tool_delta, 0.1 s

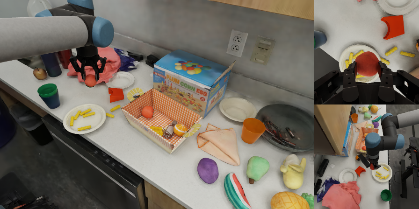R -268 491 702, -10 100 -2, 99 10 7, 38. Camera 672, 0 68 74, 100 0 0

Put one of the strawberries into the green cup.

R530391523494499491462
